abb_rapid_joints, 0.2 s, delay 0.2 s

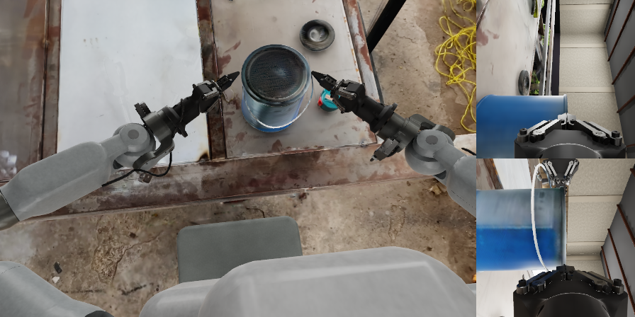R joints 34 -2 -94 112 -22 18 27, 505 -213 167, 71 70 0, 0 0 100, 0. L joints 159 35 -102 -109 -164 -1 20, 525 -34 166, 55 -84 0, 0 0 100, 0. Camera 117 9 848, 29 -3 -96, -11 -99 0
T_ROB_R: MoveAbsJ [33.6,-2.3,-93.8,112.1,-21.8,18.3,26.7], vmax, fine, tool0;
T_ROB_R: g_MoveTo 0.0;
T_ROB_L: MoveAbsJ [158.8,35.3,-101.5,-108.6,-163.9,-1.0,20.4], vmax, fine, tool0;
T_ROB_L: g_MoveTo 0.0;

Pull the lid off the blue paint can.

T_ROB_R: MoveAbsJ [33.5,-2.4,-94.1,113.5,-21.9,16.9,26.5], vmax, fine, tool0;
T_ROB_L: MoveAbsJ [158.9,35.8,-101.5,-110.1,-164.0,-3.2,19.9], vmax, fine, tool0;
